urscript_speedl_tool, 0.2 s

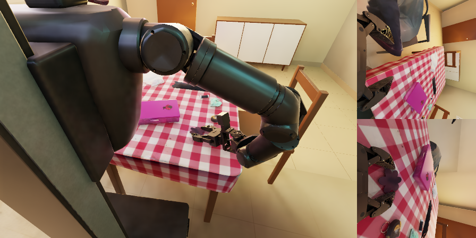R 96 622 671, -60 37 71, 76 0 64, 68. L -632 429 712, 45 57 69, 85 -4 -52, 92. Camera 631, 0 63 78, 100 0 0

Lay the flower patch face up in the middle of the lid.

speedl(in_tool([0.000, 0.003, -0.002, 0.00, 0.00, 0.00]), a=5) # right
rq_move(84) # right
speedl(in_tool([0.000, 0.000, 0.000, 0.00, 0.00, 0.00]), a=5) # left
rq_move(0) # left
